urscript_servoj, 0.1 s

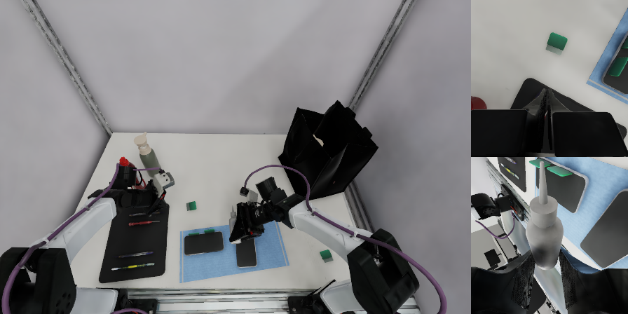R joints 31 88 52 -26 -44 29, 193 -39 116, -6 78 -63, 19 -61 -77, 34. L joints -2 85 51 -26 33 43, 324 219 90, 40 -58 -71, -82 -57 0, 0. Camera -49 -19 842, 62 -3 -79, -2 -100 2
servoj([0.5340, 1.5277, 0.9019, -0.4519, -0.7761, 0.5149]) # right
rq_move(156) # right
servoj([-0.0422, 1.4786, 0.8946, -0.4586, 0.5833, 0.7585]) # left
rq_move(255) # left

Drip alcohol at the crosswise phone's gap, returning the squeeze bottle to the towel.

servoj([0.4630, 1.4321, 0.7581, -0.1741, -0.8040, 0.3308]) # right
rq_move(255) # right
